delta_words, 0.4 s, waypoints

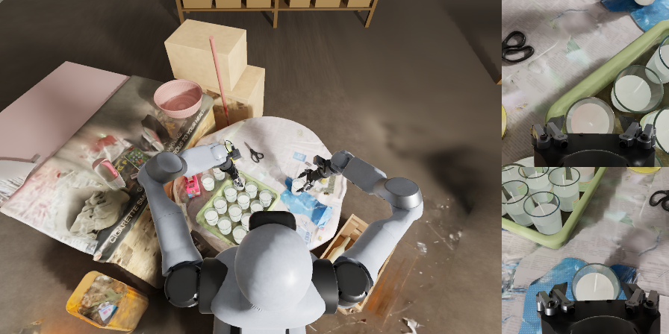R 238 1184 702, -55 83 10, 17 0 99, 82. L -63 1189 735, 33 94 11, 31 0 -95, 82. Camera 1261, 0 82 57, 100 1 0

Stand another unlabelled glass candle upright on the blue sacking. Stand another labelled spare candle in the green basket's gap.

R left 13 up 52 near 5 ccw 2 tipright 1 open 1 L left 6 up 49 away 4 tipaway 0 open 1
